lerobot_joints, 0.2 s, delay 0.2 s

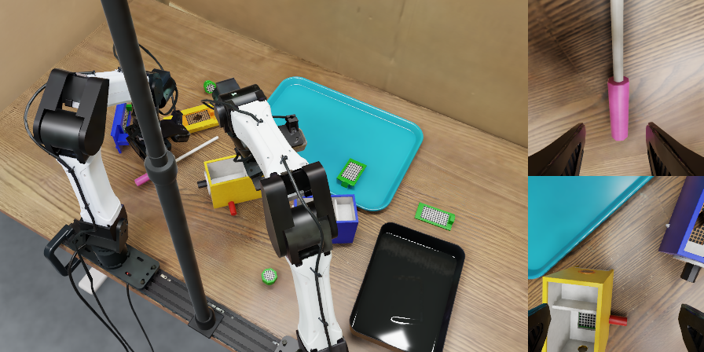R joints 52 117 104 -73 17 93, 297 45 155, 29 -11 -95, -63 -77 -11, 90. L joints 15 95 54 -56 -6 35, 229 326 56, -13 7 -99, -38 -93 -1, 45. Camera -259 -285 1067, 48 29 -83, 51 -86 -1
{"right_j1.pos": 52.0, "right_j2.pos": 116.8, "right_j3.pos": 104.2, "right_j4.pos": -73.5, "right_j5.pos": 16.5, "right_j6.pos": 92.6, "right_grip.pos": 100, "left_j1.pos": 14.6, "left_j2.pos": 94.9, "left_j3.pos": 53.8, "left_j4.pos": -55.8, "left_j5.pos": -6.3, "left_j6.pos": 34.9, "left_grip.pos": 51}

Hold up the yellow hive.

{"right_j1.pos": 50.9, "right_j2.pos": 131.1, "right_j3.pos": 123.8, "right_j4.pos": -82.3, "right_j5.pos": 3.5, "right_j6.pos": 95.6, "right_grip.pos": 100, "left_j1.pos": 14.4, "left_j2.pos": 94.2, "left_j3.pos": 55.8, "left_j4.pos": -59.3, "left_j5.pos": -6.3, "left_j6.pos": 34.2, "left_grip.pos": 51}
